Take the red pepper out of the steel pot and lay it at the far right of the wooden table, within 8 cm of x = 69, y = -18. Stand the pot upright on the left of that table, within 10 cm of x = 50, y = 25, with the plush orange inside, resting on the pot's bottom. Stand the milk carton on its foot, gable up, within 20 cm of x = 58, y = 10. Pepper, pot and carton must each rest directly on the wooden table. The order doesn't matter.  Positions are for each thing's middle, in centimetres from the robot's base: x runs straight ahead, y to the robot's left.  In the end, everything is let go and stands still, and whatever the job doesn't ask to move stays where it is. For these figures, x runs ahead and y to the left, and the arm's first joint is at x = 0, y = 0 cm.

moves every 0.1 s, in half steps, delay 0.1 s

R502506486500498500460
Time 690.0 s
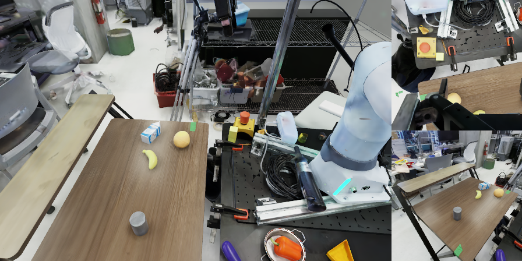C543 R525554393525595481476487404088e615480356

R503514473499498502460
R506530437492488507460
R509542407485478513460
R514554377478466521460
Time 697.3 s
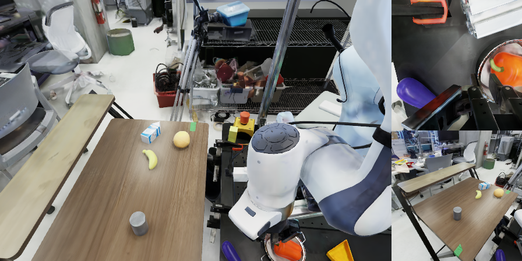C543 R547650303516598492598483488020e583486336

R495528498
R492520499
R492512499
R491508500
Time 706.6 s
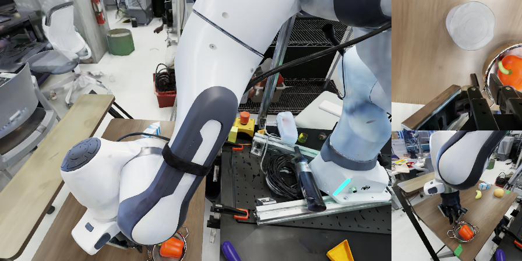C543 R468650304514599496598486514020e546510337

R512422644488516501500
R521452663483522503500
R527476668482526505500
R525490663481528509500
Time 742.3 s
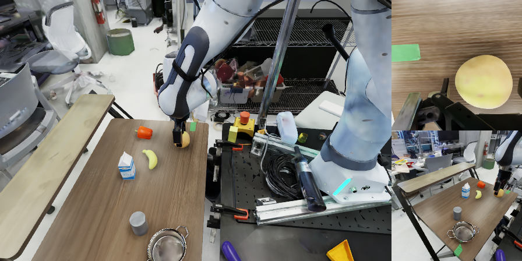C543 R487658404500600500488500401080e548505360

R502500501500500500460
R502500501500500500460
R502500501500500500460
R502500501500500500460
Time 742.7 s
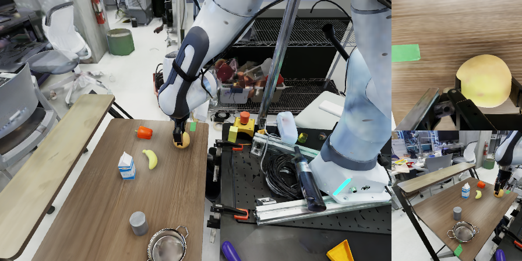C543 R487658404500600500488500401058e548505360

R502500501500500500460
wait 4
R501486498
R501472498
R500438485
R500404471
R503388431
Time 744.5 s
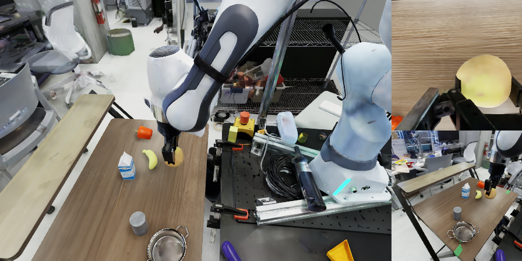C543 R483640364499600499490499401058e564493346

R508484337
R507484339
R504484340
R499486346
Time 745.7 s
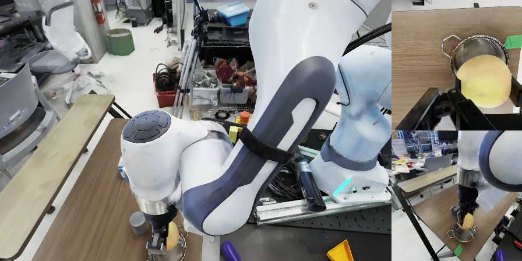C543 R483642304499600498490498401058e565496328

R496512494503504497490
R496504494
R496498494
R498498495
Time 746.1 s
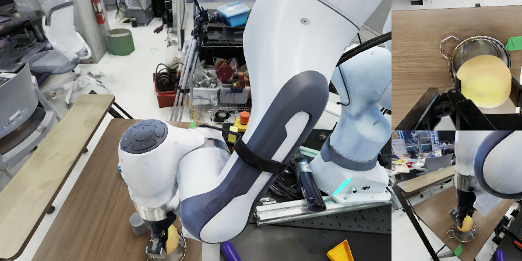C543 R483645304499600499490499401058e564498326

R500498496
R502500496
R503500497
hold
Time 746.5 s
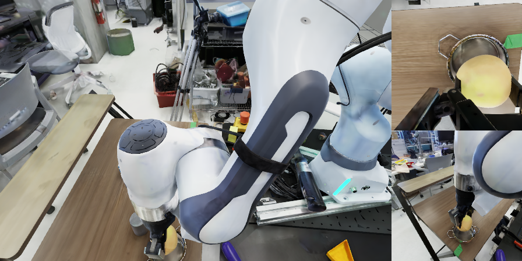C543 R482644303499600499488499401058e563498326

hold
hold
hold
hold
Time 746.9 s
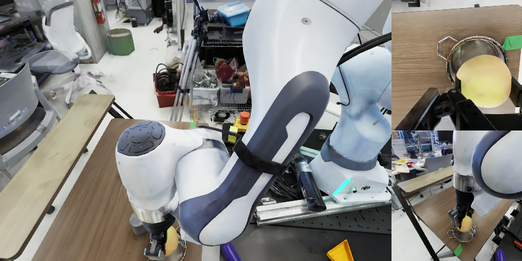C543 R483644303500600499488499401058e563498326

R498514504
R498526504
R498542504
R495552502
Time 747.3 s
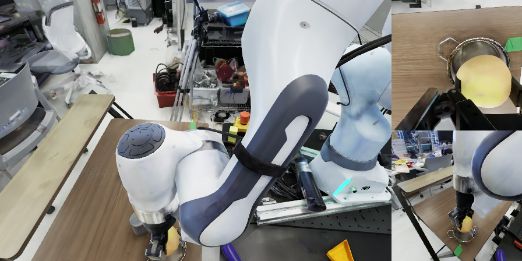C543 R483646304501600500488500401058e563499325

R492552499
R488550497
R488540497496500505490
R488532497496502505490
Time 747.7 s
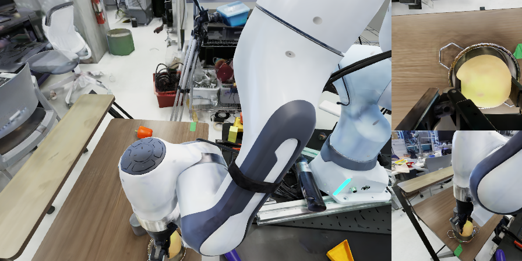C543 R484654304502600502489503401058e559502323

R489520495496500505490
R489510495493500506490
R489504495493502506490
R489502495493502506490
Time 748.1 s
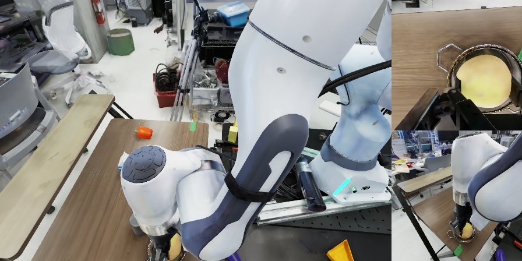C543 R484656304502600503489503401058e558504322

R491500496494500504490
R491502496494500504490
R494502499
R496502500
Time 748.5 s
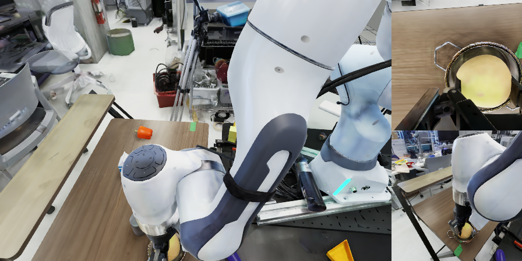C543 R482656303501600501488501401058e557504322

hold
hold
hold
hold
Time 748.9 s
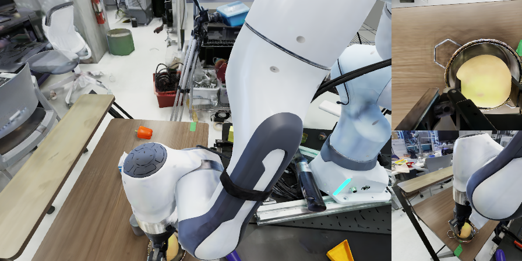C543 R482656304500600500488500401058e557505322

hold
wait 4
R504498502500500500524
R504498502500500500524
R502498501500500500524
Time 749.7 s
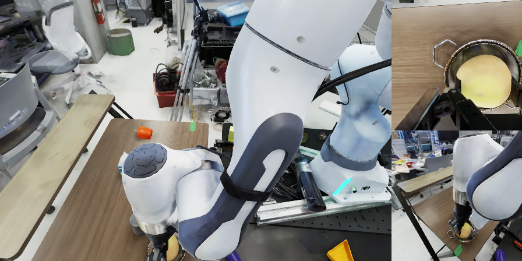C543 R482656304500600500488500401065e557505322

R502496501500500500517
R502484501500500500508
R502472501
R502436501
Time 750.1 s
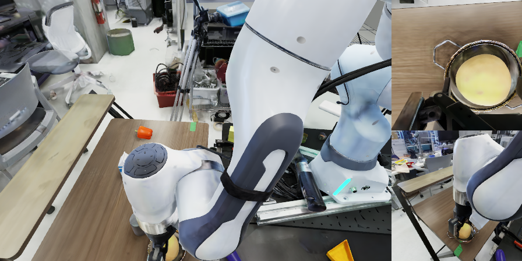C543 R482656303500600500488500401082e558504323

R504404502
R509386504
R515380507
R520402509
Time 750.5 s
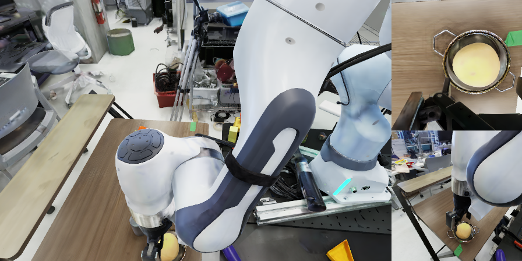C543 R480646303498600498489498401082e561500325

R522426510504504495500
R521456512506504496500
R519478511506504496500
R517488510506502496500
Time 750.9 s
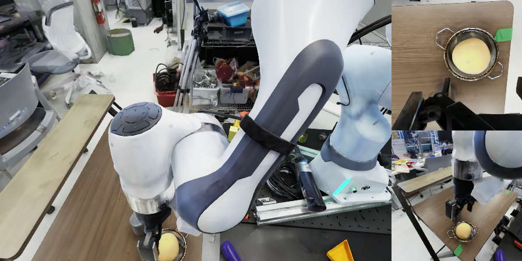C543 R480636302498600497489497401082e567494329

R515492511506502496500
R513490510506502496500
R511490509506502496500
R510488507503502497500
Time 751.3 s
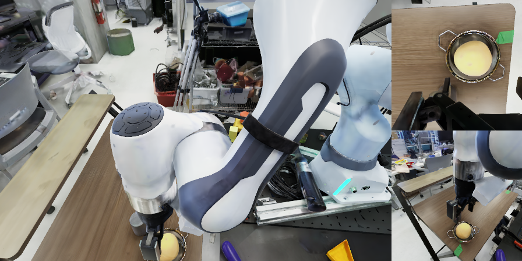C543 R481636303499600499489498401082e568494329

R506490505
R503492503
R501498503
R502500501
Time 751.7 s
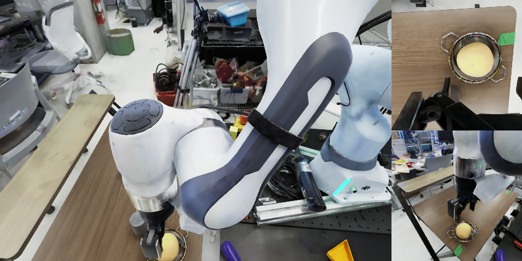C543 R482635304500600500488500401082e569493330

hold
hold
hold
hold
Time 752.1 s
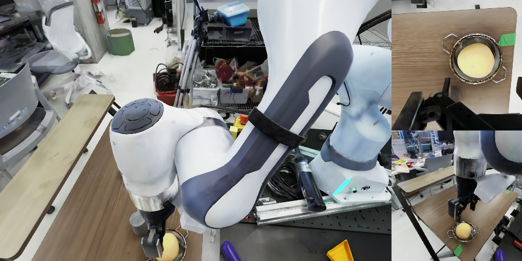C543 R483635304500600500488500401082e569493330

hold
hold
hold
hold
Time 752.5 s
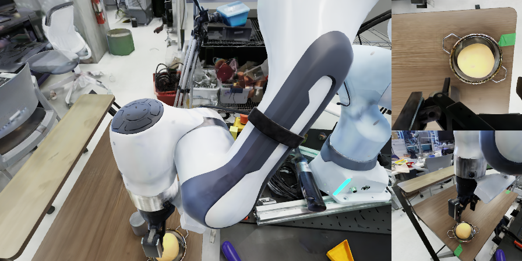C543 R483635304500600500488500401082e569493330

hold
hold
hold
hold
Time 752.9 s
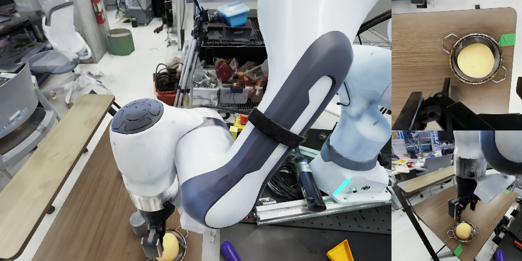C543 R483635304500600500488500401082e569493330

hold
hold
hold
hold
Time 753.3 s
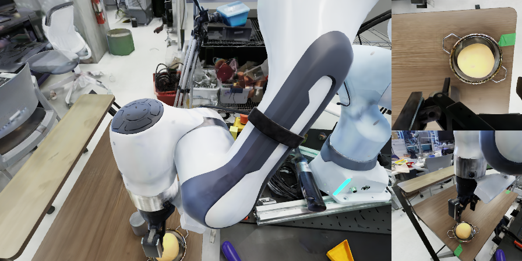C543 R483635304500600500488500401082e569493330

done
